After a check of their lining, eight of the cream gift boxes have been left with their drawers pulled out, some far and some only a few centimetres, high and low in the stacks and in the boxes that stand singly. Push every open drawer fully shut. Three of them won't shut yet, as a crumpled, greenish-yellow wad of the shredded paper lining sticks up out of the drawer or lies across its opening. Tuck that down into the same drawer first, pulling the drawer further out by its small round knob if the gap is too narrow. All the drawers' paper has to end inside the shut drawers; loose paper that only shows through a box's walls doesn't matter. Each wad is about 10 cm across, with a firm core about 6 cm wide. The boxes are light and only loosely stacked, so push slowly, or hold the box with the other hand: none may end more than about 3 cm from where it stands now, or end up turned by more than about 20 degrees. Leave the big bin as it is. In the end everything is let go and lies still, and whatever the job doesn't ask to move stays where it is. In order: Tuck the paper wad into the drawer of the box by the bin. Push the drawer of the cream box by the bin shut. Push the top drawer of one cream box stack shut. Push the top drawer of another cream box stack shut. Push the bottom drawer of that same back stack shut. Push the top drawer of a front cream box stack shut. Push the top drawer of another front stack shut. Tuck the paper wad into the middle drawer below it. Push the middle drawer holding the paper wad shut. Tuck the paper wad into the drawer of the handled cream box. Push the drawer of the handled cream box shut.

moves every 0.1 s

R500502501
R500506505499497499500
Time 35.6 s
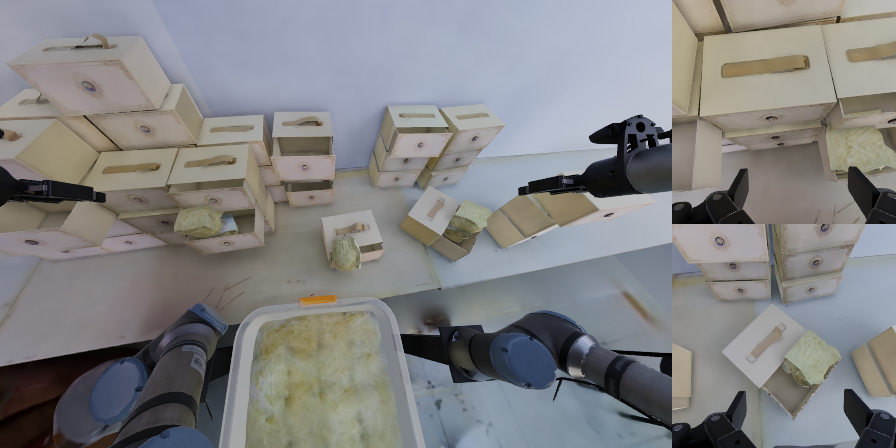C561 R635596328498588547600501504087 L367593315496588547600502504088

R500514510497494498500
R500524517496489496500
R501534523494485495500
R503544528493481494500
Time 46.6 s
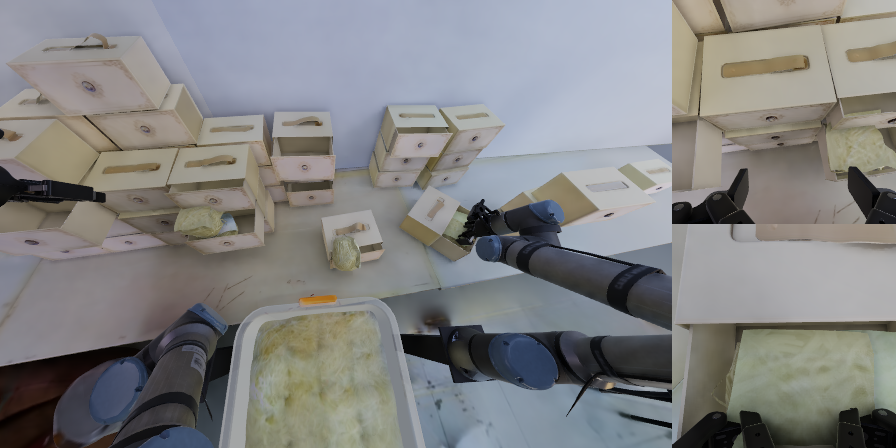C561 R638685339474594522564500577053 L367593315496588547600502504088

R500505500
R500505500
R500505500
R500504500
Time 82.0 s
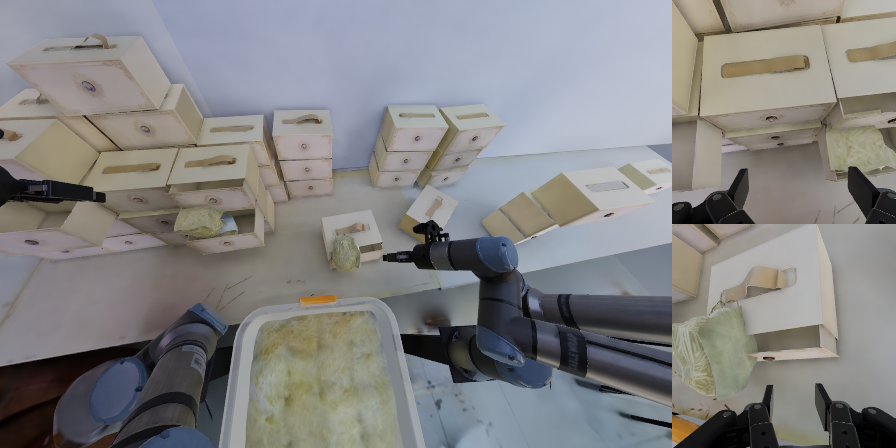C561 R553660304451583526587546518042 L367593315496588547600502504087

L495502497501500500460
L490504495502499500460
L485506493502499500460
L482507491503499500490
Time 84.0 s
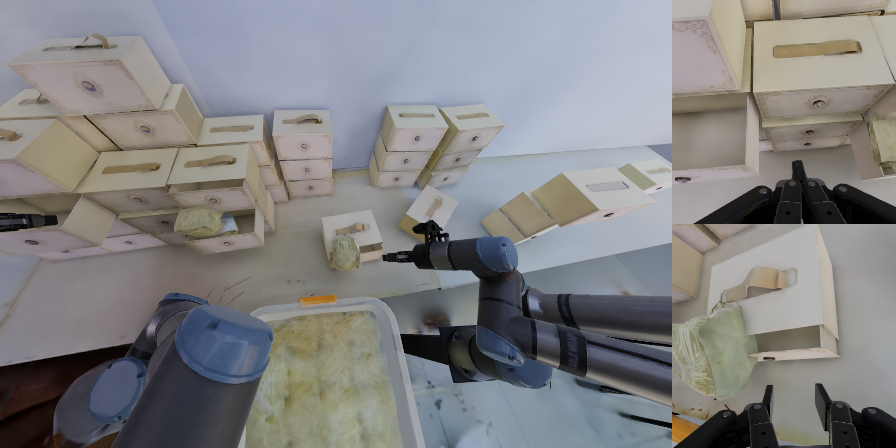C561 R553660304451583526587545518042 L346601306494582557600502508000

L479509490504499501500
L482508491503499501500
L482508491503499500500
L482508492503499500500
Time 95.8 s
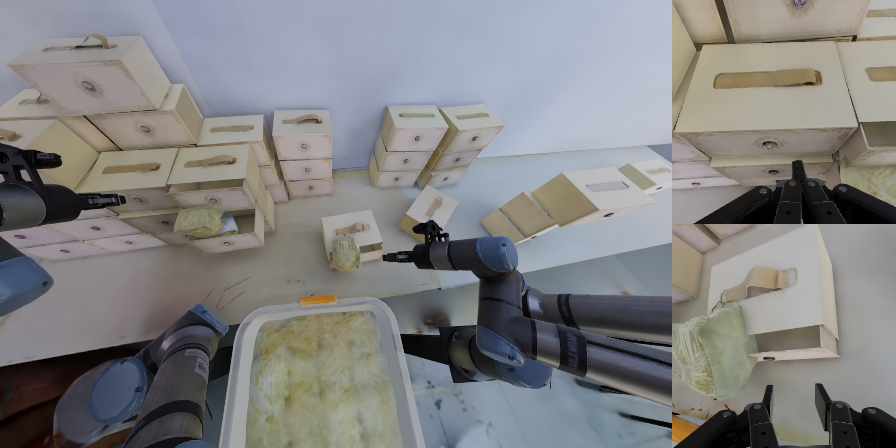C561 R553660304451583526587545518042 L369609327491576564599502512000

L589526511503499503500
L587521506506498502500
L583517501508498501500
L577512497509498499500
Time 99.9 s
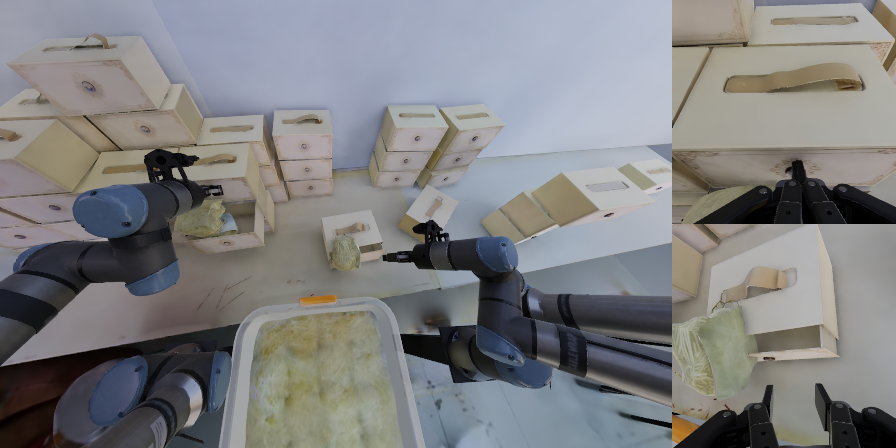C561 R553660304451583526587545518042 L411620347490569572599500514000

L498498498499500499540
L498499490498500499540
L498500484497500499540
L498500479496500499540
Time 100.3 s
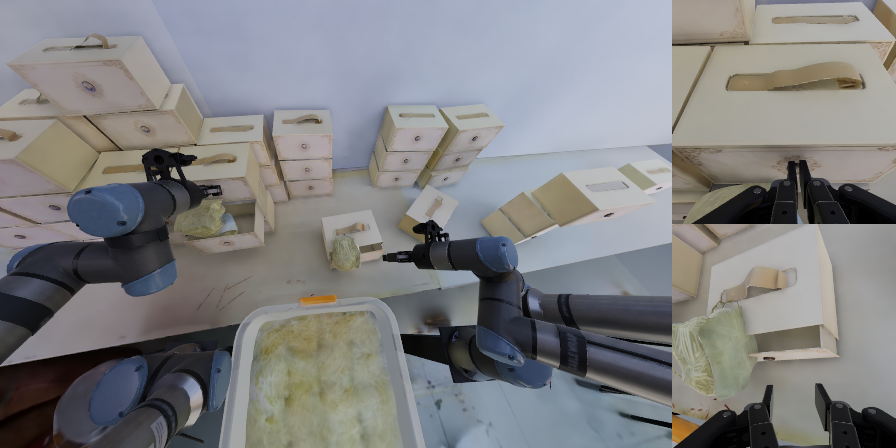C561 R553660304451583526587545518042 L411620345490570571599500514015

L499502480496500499540
L496503480493500499540
L494504480490500498540
L491505479487499498540
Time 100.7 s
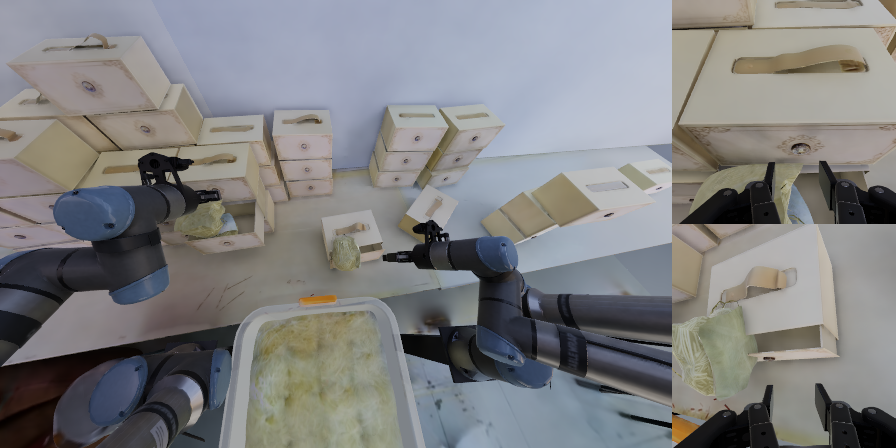C561 R553660304451583526587545518042 L410621340491574567599500514048

L490504479486499498540
L491503482488499498534
L492503482489499498520
L492503483489499498509
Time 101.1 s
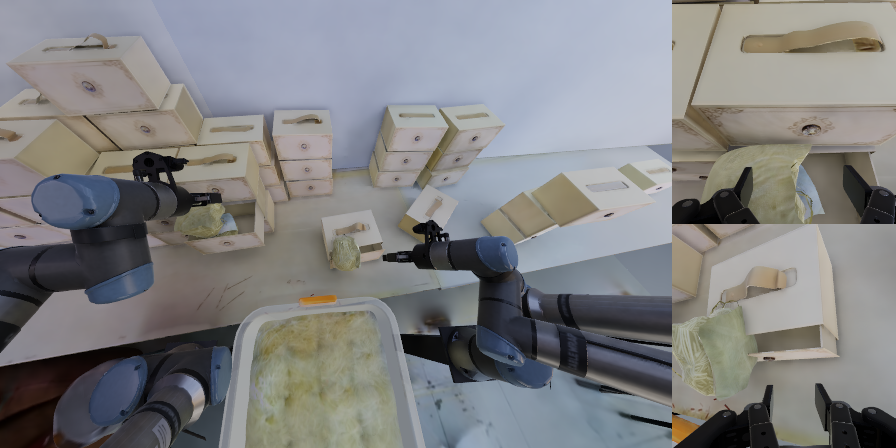C561 R553660304451583526587545518042 L407622336492581558599500515083

L492503484489499498507
L492503485490499498500
L493502486490499498500
L493502487491500499500
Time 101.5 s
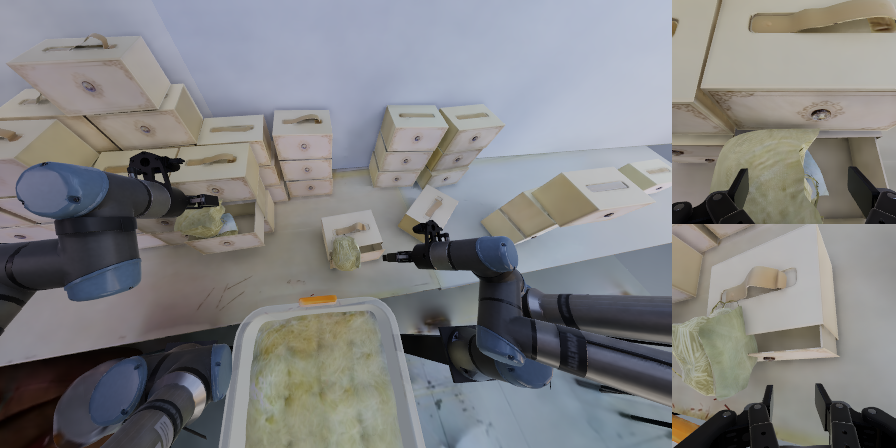C561 R553660304451583526587545518042 L405624332492586551599500515087

L494501488492500499500
L495500491494500499500
L496500492495500499500
L496500493496500499500
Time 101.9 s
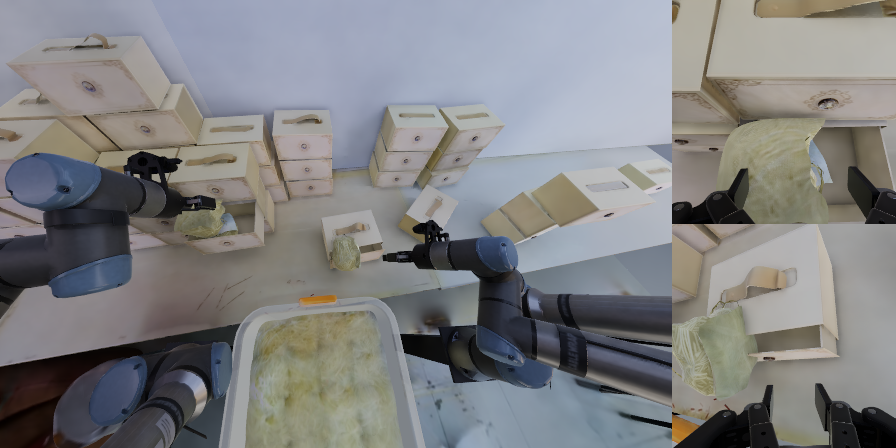C561 R553660304451583526587545518042 L404624330493589546599500515087

L496500493496500499500
L496500493496499499500
L496500494496499499500
L497500494496499500500
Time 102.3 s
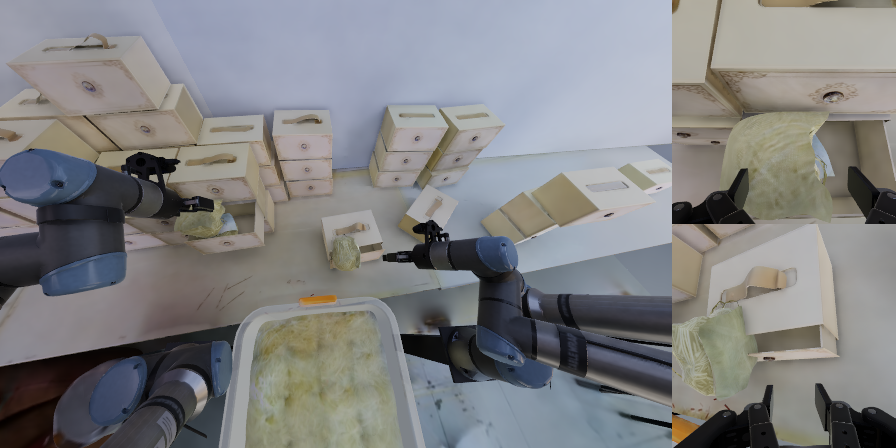C561 R553660304451583526587545518042 L403625328494590542599500516087

L497500495496500500500
L497500495496500500500
L497500496497500500500
L497500496497500500500
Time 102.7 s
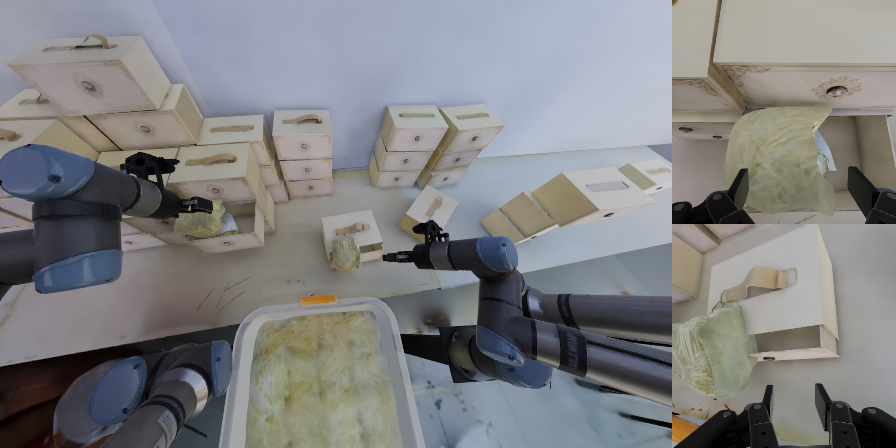C561 R553660304451583526587545518042 L403625327494592539599500516087

L497500496
L497500496497500499500
L497500496
L498500496
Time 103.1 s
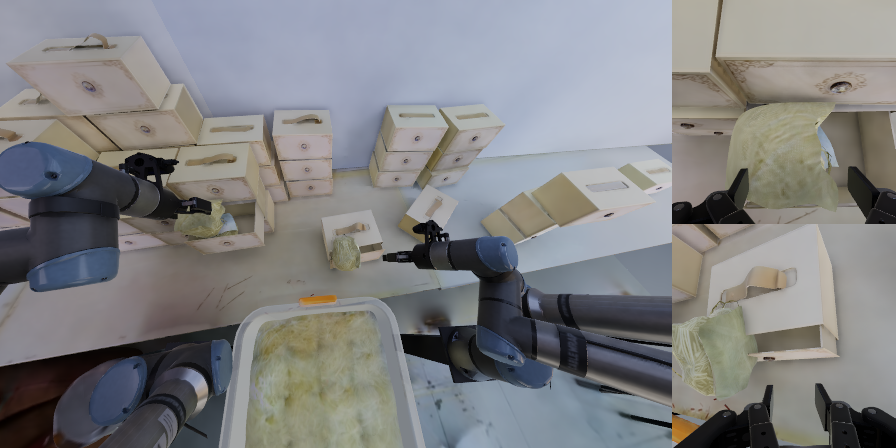C561 R553660304451583526587545518042 L402625326494593537599500516087

L498500496497500499500
L498499497
L498499497
L498499497498500500500
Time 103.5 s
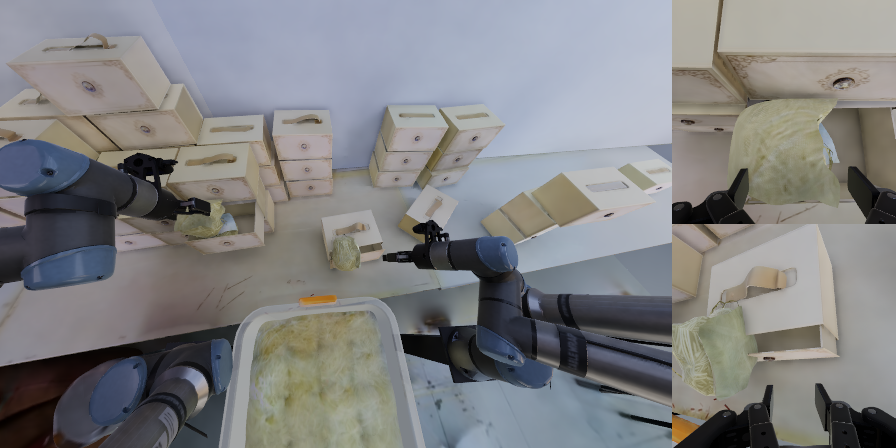C561 R553660304451583526587545518042 L402626325495593535599500516087

L498499498
L499499498
hold
hold
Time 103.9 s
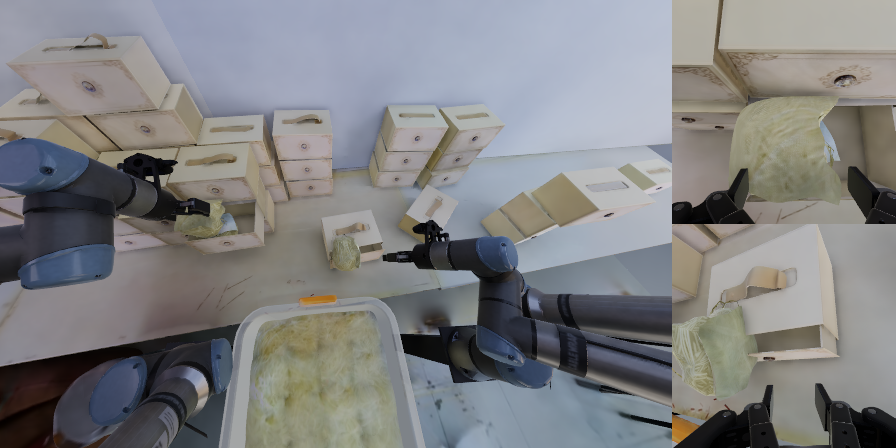C561 R553660304451583526587545518042 L402626324495594534599500516087

hold
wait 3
L499505502
L499511505
L499516506
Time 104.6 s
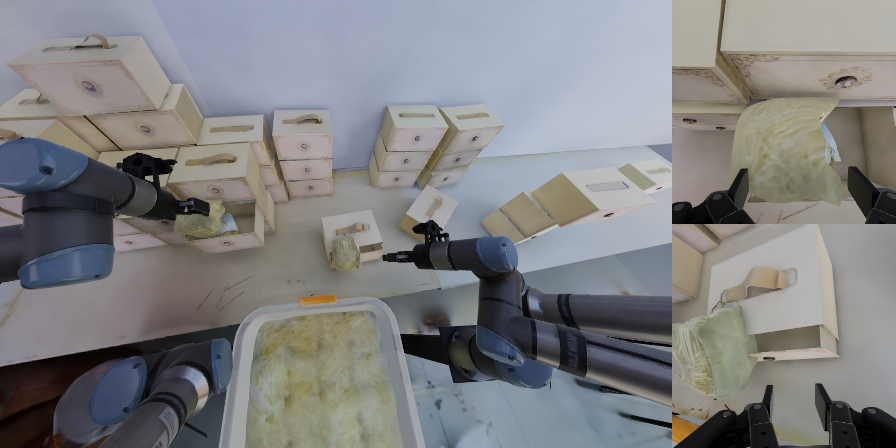C561 R553660304451583526587545518042 L401626325494594535599500516087

L499520507
L499516505
L499516505
L499515505
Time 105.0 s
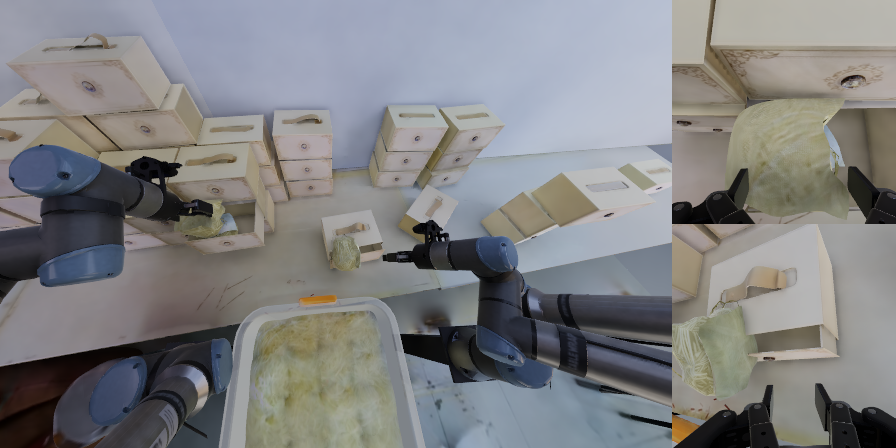C561 R553660304451583526587545518042 L401630326494594535599500516087

L499516505
L499516505
L499515505
L499514504
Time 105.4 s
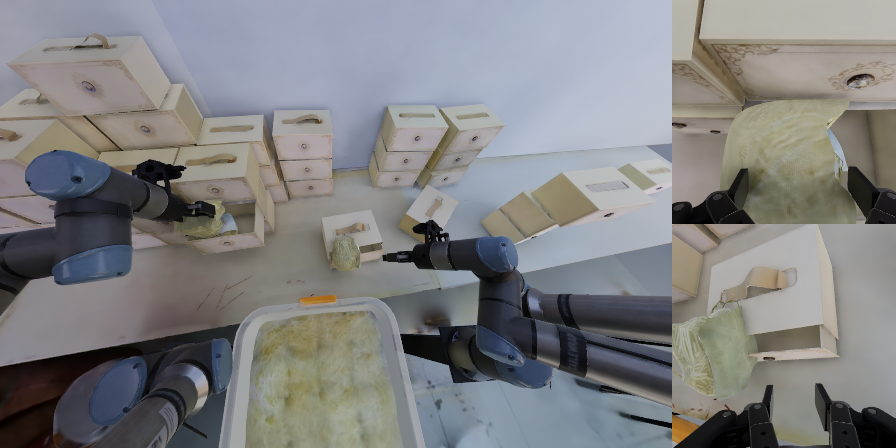C561 R553660304451583526587545518042 L401633328494594535599500516087

L499513504
L500511503
L500510503
L500509503
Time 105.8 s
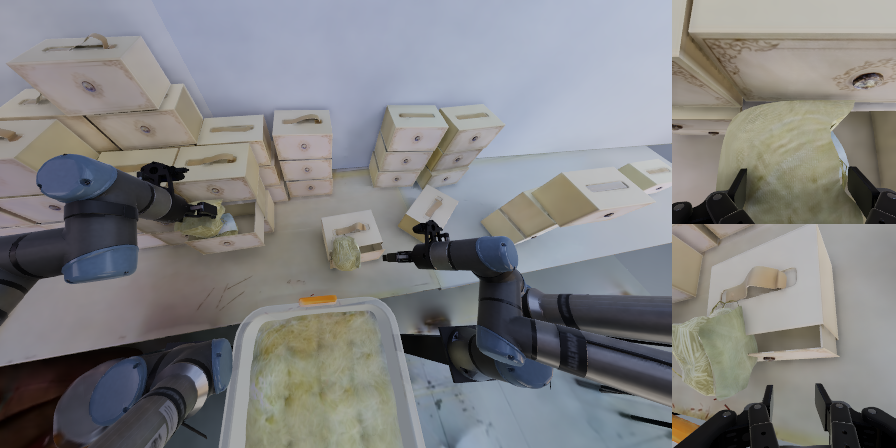C561 R553660304451583526587545518042 L400635329494594535599500516087

L500509503
L500508502
L500508502
L500507502
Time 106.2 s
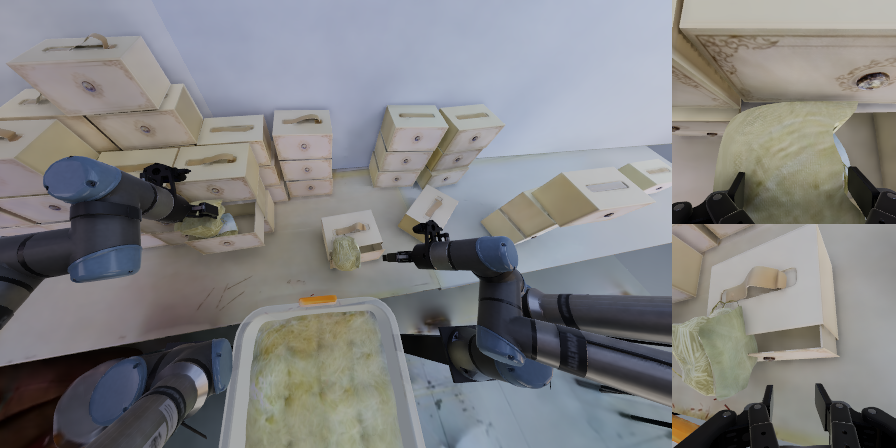C561 R553660304451583526587545518042 L400637329494594535599500516087

L500507501
L500507501
L500507501
L500506501
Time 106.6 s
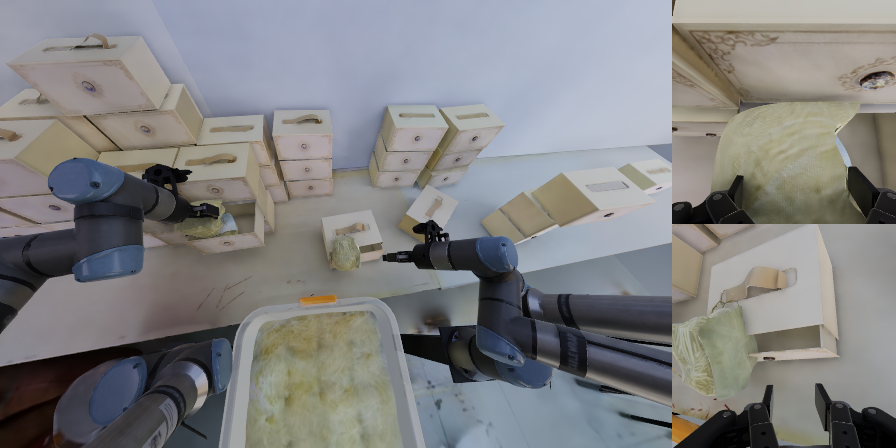C561 R553660304451583526587545518042 L400638330494594534599500516087

L500506501
L500506501
L500506501
L500506501
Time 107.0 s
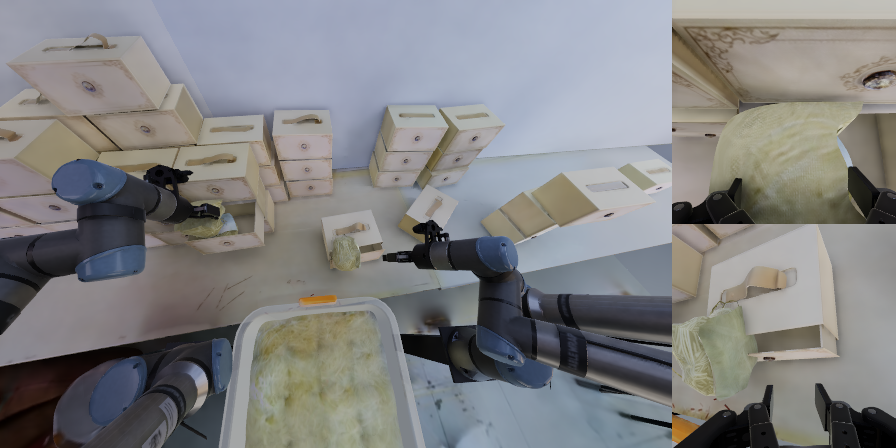C561 R553660304451583526587545518042 L400639330494594534599500516087

L500506501
L500506501
L501505501
L501504501499501500460
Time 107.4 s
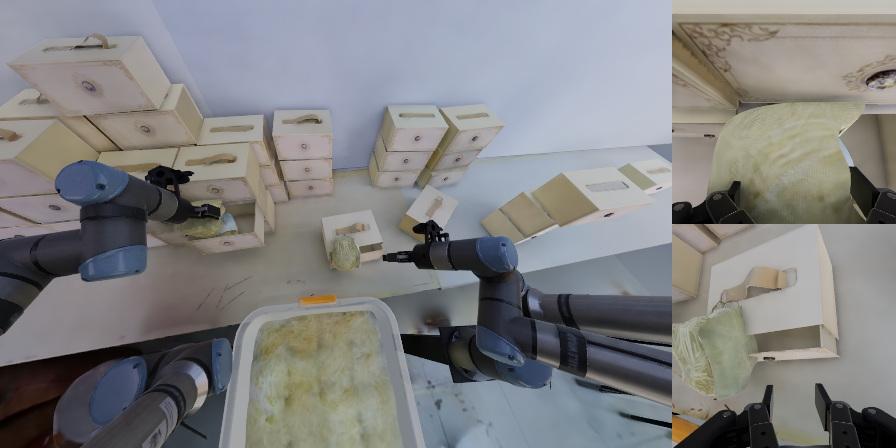C561 R553660304451583526587545518042 L400640330494594534599500516087

L501503500499501500460
L501503500499501500460
L501502500
L501501500500500500460
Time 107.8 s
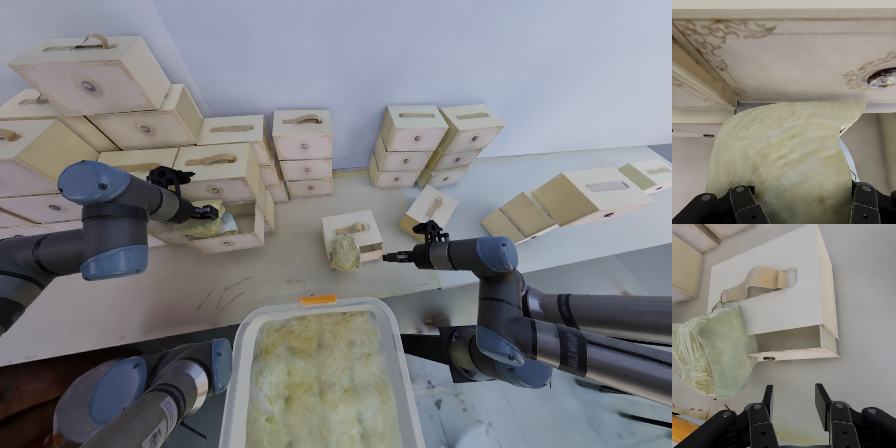C561 R553660304451583526587545518042 L400640330494594534599500515060

L500501500500500500460
L500500500500500500460
L500500500500500500460
L500500500500500500460
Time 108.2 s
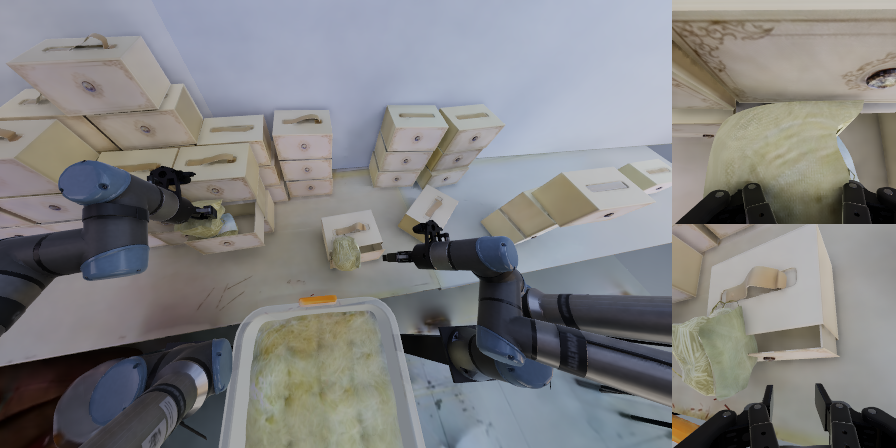C561 R553660304451583526587545518042 L400640330494594534599500515052

L500500500500500500460
L500500500500500500460
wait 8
L507492501
L515484503
L521484504
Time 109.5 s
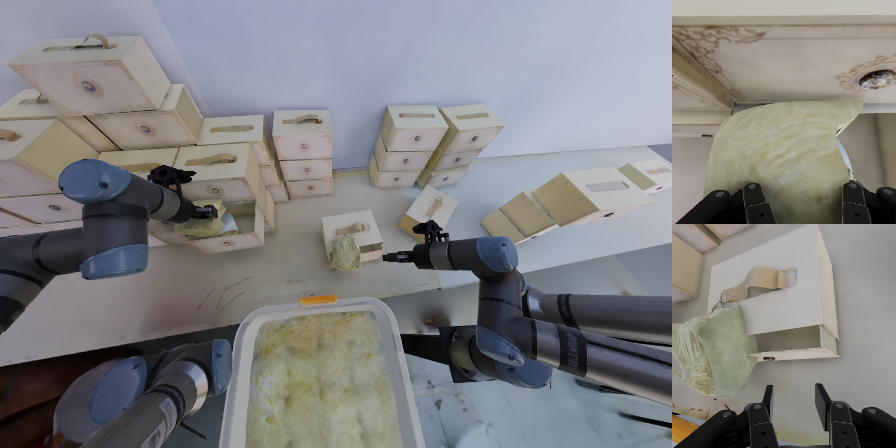C561 R553660304451583526587545518042 L402639330494594534599500515051

L524487504
L525492504
L525496504
L524498504
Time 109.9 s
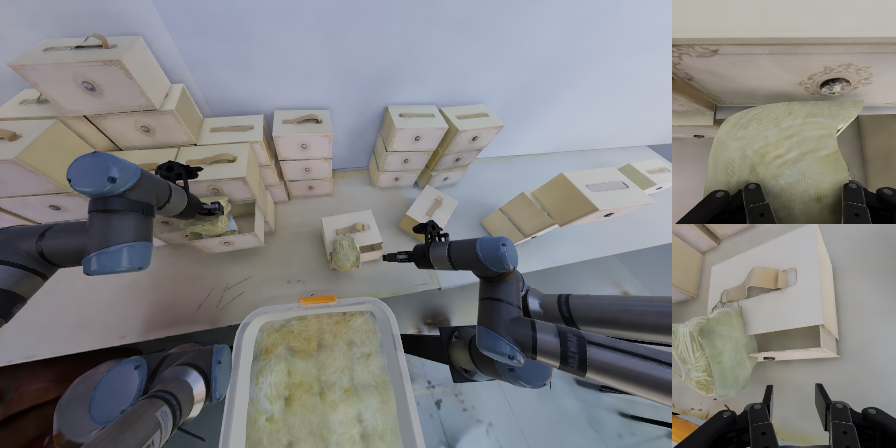C561 R553660304451583526587545518042 L407637331495594534599500515051

L524499504
L522499504
L520503504
L518508504
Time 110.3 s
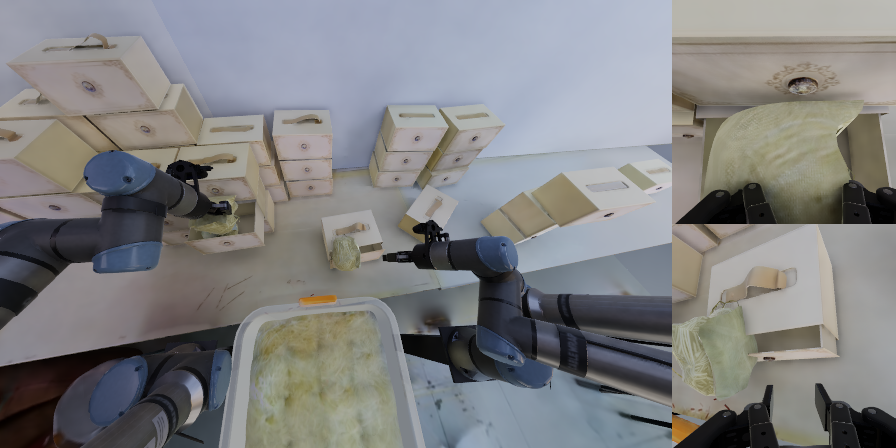C561 R553660304451583526587545518042 L413637332495594534599500515051

L517512503
L517515503
L517518502
L515516502
